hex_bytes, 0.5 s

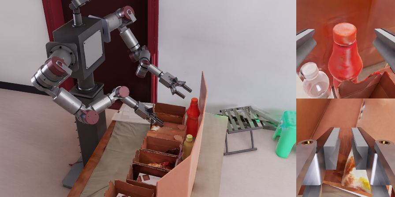R 80 1239 1529, 75 66 0, 0 0 -100, 15. L 249 1087 1634, 77 34 -54, -57 0 -82, 71. Camera 1393, 0 56 83, 100 0 0

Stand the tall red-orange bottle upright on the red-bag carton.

801806801800800800CE6778847A767F0802800212
